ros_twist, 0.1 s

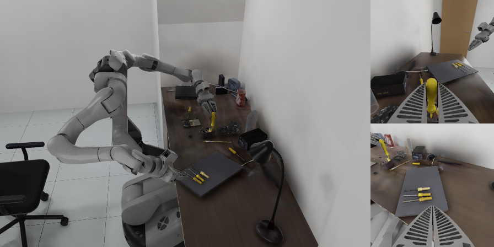R 287 -401 141, 66 35 -67, 47 -88 0, 0. L 531 99 151, 16 -94 -31, -99 -17 0, 24. Camera 122 -1543 1239, 12 82 -56, 99 -14 0

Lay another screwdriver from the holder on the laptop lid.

right_twist: {linear: {x: 0.000, y: 0.000, z: 0.000}, angular: {x: 0.00, y: 0.00, z: 0.00}}
right_gripper: {position: 0.000}
left_twist: {linear: {x: -0.009, y: -0.006, z: 0.047}, angular: {x: 0.01, y: 0.02, z: -0.02}}
left_gripper: {position: 0.000}
